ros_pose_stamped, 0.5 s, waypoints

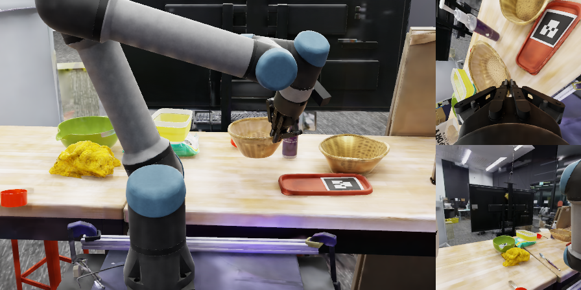R 239 -312 153, 51 10 -86, -78 -37 -50, 6. Camera -909 17 563, 93 -14 -35, -15 -99 0
pose: {position: {x: 0.2385, y: -0.3117, z: 0.1532}, orientation: {x: -0.804, y: 0.531, z: -0.193, w: 0.187}}
gripper: {position: 0.0056}

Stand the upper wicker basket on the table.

pose: {position: {x: 0.2453, y: -0.2934, z: 0.1213}, orientation: {x: -0.819, y: 0.505, z: -0.192, w: 0.195}}
gripper: {position: 0.0000}
